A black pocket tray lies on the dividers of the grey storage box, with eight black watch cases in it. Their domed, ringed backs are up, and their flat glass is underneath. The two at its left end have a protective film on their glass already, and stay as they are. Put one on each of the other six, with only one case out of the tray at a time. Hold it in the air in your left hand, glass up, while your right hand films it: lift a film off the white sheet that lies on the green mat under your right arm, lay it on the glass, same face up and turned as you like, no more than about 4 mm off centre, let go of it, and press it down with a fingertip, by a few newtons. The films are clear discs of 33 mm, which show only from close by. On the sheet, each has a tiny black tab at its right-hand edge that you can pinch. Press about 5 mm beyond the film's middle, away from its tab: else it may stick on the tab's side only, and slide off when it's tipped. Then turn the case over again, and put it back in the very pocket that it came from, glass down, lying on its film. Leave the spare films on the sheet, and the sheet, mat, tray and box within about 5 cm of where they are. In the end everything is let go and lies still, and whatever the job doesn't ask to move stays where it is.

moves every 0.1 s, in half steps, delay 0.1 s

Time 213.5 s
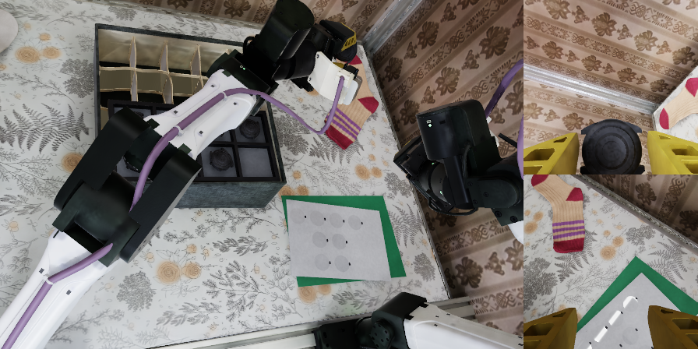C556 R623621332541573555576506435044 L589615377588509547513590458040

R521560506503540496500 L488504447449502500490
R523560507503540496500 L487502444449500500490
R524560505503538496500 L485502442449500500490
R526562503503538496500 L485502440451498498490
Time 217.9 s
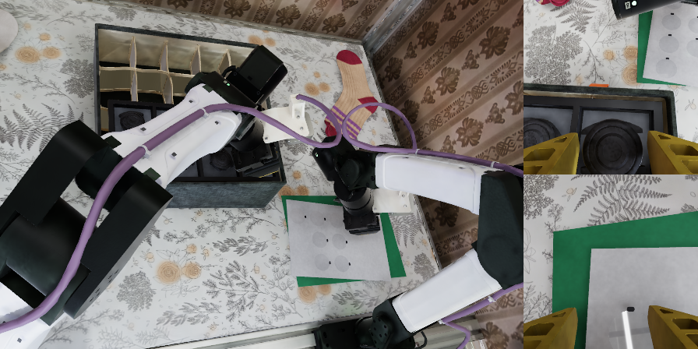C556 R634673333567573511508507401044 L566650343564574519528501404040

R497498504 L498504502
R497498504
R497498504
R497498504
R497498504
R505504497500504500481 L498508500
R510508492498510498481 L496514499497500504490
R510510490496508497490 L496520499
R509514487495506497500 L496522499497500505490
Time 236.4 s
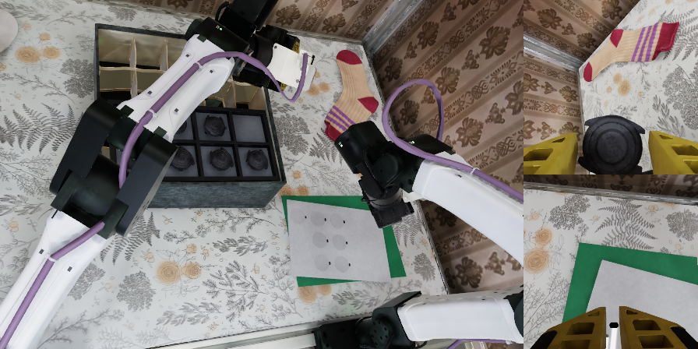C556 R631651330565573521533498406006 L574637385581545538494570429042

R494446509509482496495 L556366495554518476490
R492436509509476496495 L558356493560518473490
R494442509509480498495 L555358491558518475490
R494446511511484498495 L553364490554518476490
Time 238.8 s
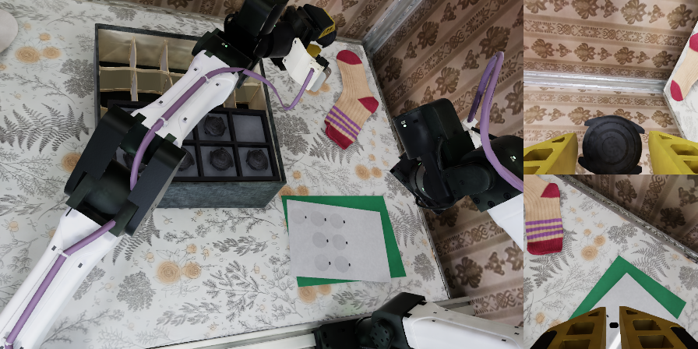C556 R625623331549573548574494433006 L584620391589508545499599484042

R485450503513484509495 L531360455556512476490
R488462500513490509495 L530366453547512479490
R484448501513480509495 L531356449560512477490
R483448503513480509495 L530360451557512479490
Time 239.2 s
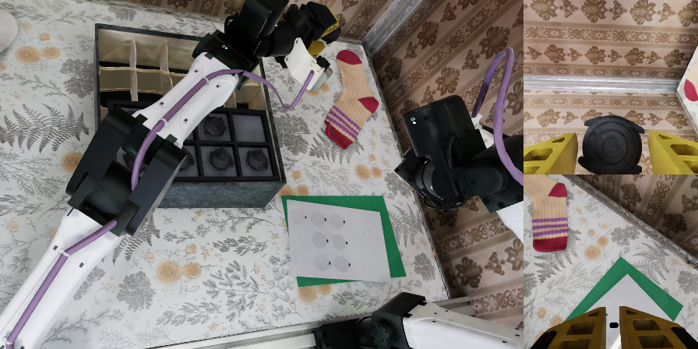C556 R625620331547573550578493437006 L585618391590503544501600492042

R485450503515484509495 L530366451553512478490
R481440502515476509495 L529360447562512476490
R482446500515480509495 L527364446558512477490
R483450503516484511495 L525366446553512478490
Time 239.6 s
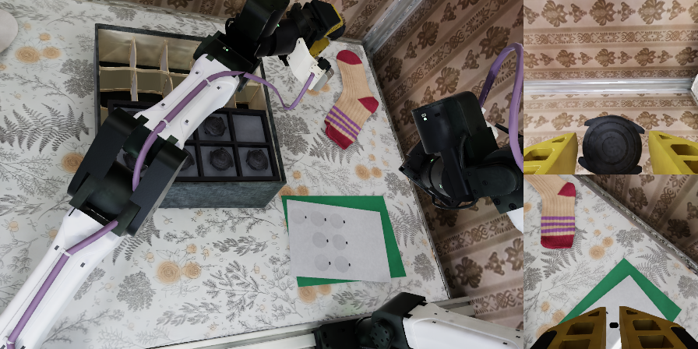C556 R623616332542573554583493444006 L586615391590496543503600502042

R480438500514476511495 L526356440562512476490
R482446500513480509495 L526360442560512477490
R483448503515484509495 L524366444555510478490
R481442502515478509495 L523362437562510476490
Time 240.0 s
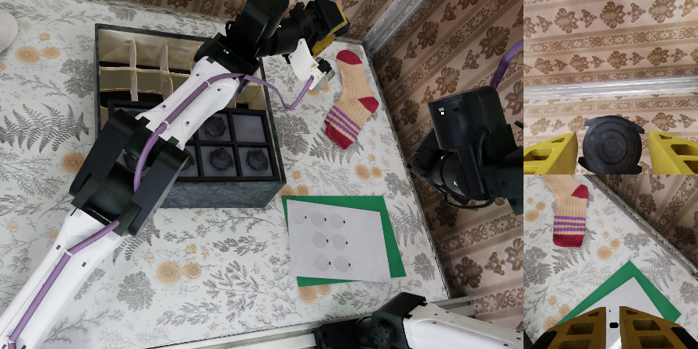C556 R622612332538573556586494450006 L586613390590491542505599511042

R482448500514480511495 L521364437558510477490
R475428503516470511495 L522360431568510475490
R479440502516476511495 L520368433562510476490
R473426503516470511495 L519364426571508473490
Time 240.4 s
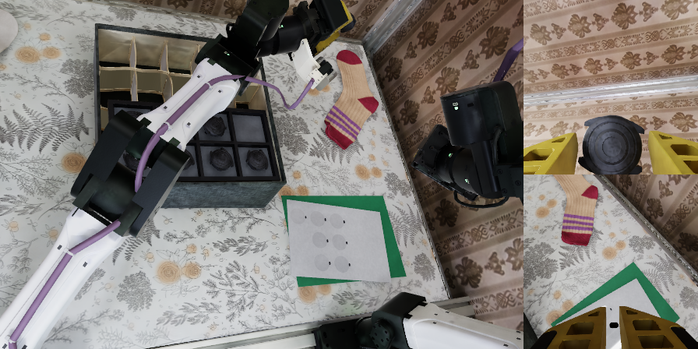C556 R620608332532574559591494458006 L587609389590484540508597523042

R477440502516476511495 L516368430562508476490
R481448502516482511495 L514370431556508476490
R477442504515476509495 L513364425564508476490
R479444502514480511495 L513368427560508477490
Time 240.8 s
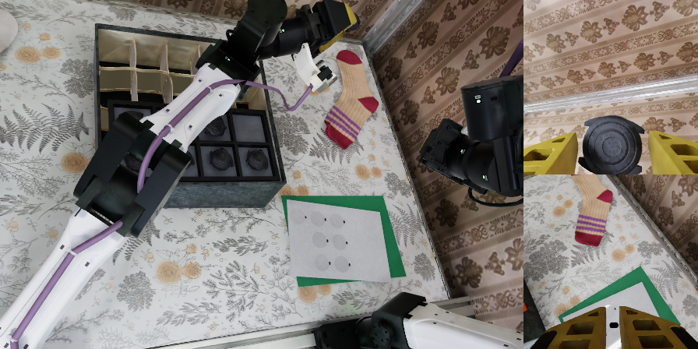C556 R618604332527574561594494467006 L587607387590477537510594533042

R483448503516484511495 L512376429553508478490
R476446505514478511495 L512374421562508476490
R480452506513480509495 L509376422558508477490
R471434511516472511495 L509372414569506473490
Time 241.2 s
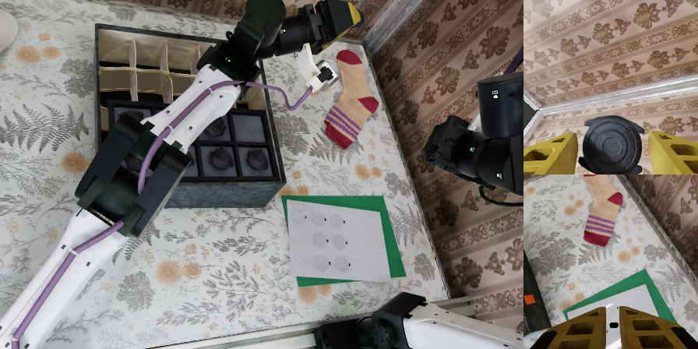C556 R616600332521574564597495474006 L588604386590471534512589543042

R476444509515478509495 L508378418560506475490
R465434511516470511495 L504374409569504473490
R472446509514476511495 L505380413560506475490
R465436511516470511495 L501378404569504473490
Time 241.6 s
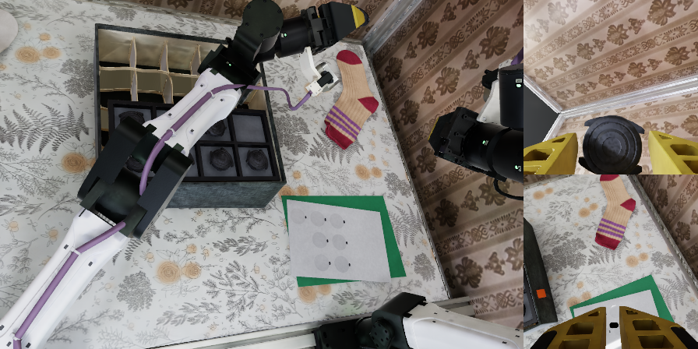C556 R614596333514574566598496483006 L588601384589465531515583553042

R458428514516464511495 L498382398575502470490
R463434513516470511495 L499390404569504473490
R457432512518466512495 L496390397573502472490
R451432513518462512495 L491388390578500469490
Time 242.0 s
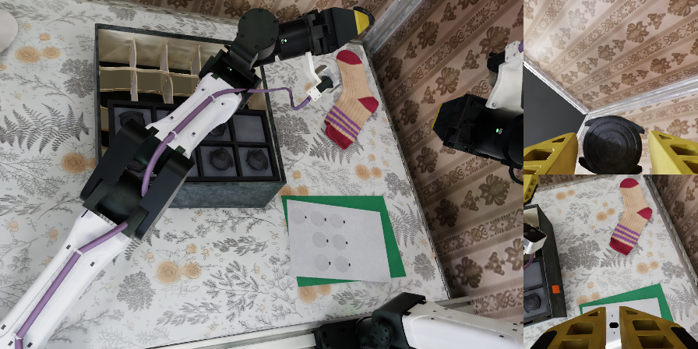C556 R610591335505574567600497495006 L587599380587457525518573566042

R457436512518468512495 L491386394569502471490
R470446508518478512495 L493392405558504473490
R464442509518474512495 L490394398563502472490
R450432516520466514495 L484398387571500469490
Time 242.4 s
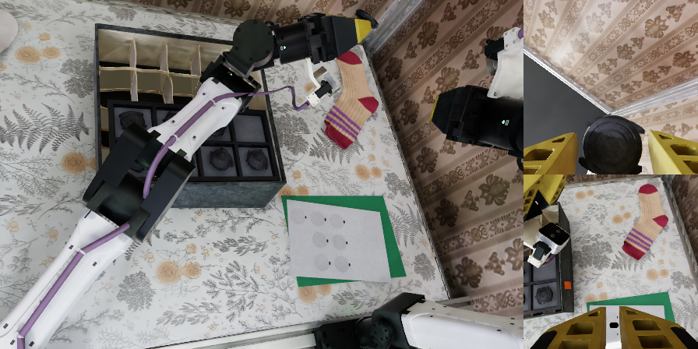C556 R606588336497574567600498507006 L587596376584449518520560577041

R436420526522458515495 L482404378578498467490
R447434518520466514495 L486410387567500471490
R445438518522466515495 L484418387567498471490
R446440516522466515495 L482422388565498470490
